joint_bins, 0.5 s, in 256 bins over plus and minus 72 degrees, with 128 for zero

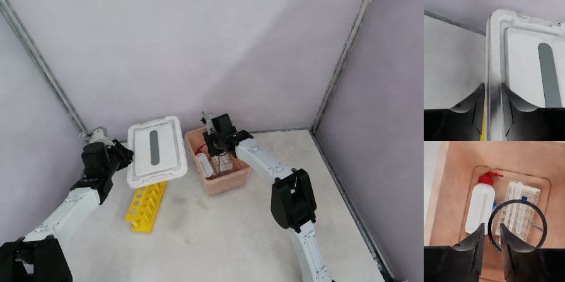R joints 26 132 121 -31 -3 -1, 542 -34 142, 65 38 -66, 49 -87 -3, 22. L joints -1 90 64 8 0 -22, 488 289 215, 95 -1 -32, 11 -92 37, 23. Camera -76 -19 853, 68 -2 -73, -6 -100 -3

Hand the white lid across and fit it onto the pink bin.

139 115 131 149 159 157 104 128 128 128 128 128 128 0
